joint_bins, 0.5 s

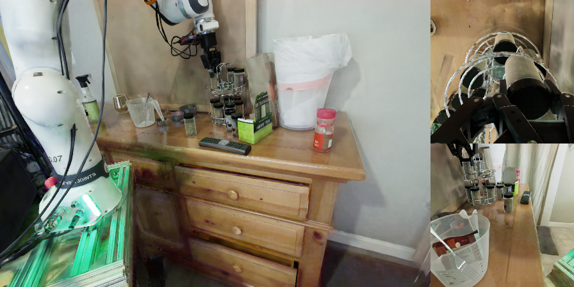R joints 18 14 20 -102 -14 114 91, 525 343 214, 9 -10 -99, 74 67 0, 45. Camera 214 -590 360, 25 86 -45, 94 -33 -10

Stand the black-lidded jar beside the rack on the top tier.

129 127 127 127 128 129 128 170
